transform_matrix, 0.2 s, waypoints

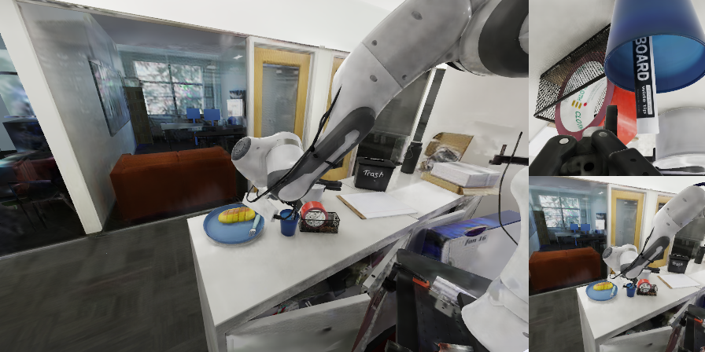R 567 -70 120, -16 -64 -75, 97 -25 1, 62. Camera 323 506 500, 49 -78 -39, -84 -55 3
matrix: 0.196 0.968 -0.156 0.567 0.728 -0.250 -0.638 -0.070 -0.657 0.012 -0.754 0.120; gripper: 0.062

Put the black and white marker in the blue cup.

matrix: 0.188 0.968 -0.164 0.564 0.732 -0.249 -0.634 -0.064 -0.655 -0.001 -0.756 0.190; gripper: 0.084
